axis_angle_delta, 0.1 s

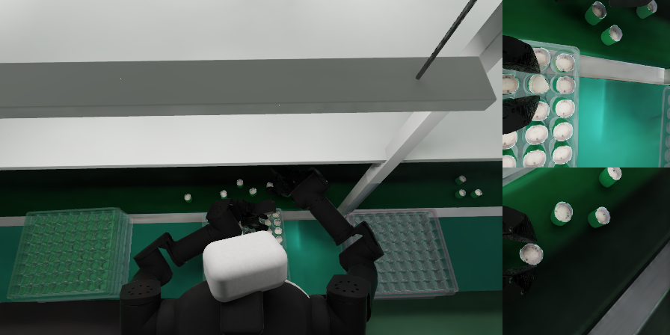R 524 -115 27, 30 40 -87, 79 -61 0, 30. L 355 -88 43, 2 -50 -87, -100 -6 0, 30. Camera 21 -14 1334, 41 -1 -91, -2 -100 0

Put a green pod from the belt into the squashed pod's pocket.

right position: 0.1 0.1 2.8; rotation: 0.85 -0.53 -0.06 0.4; gripper: 1.8
left position: 0.0 -0.1 2.7; rotation: -0.50 -0.61 -0.62 0.3; gripper: 2.1
